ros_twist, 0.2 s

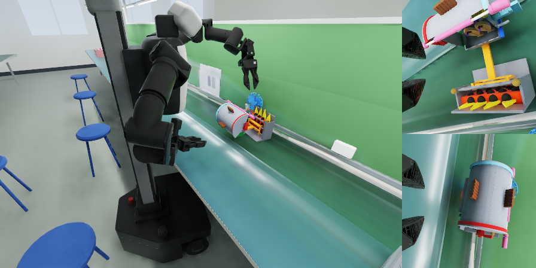R 155 -126 99, 86 41 -29, 45 -89 7, 40. L 518 47 311, 0 -48 -88, 99 -9 5, 28. Camera -78 -940 647, 23 83 -51, 96 -27 0

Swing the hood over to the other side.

finished: true
